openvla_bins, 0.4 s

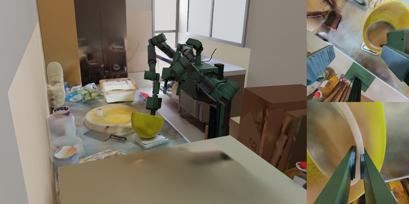R -9 118 1786, -13 99 3, 37 2 93, 6. L 109 -59 1673, -16 98 -6, -80 -9 59, 86. Camera 843, 0 -94 -34

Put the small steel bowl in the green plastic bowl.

129 139 128 128 128 129 0 128 128 128 128 128 128 255
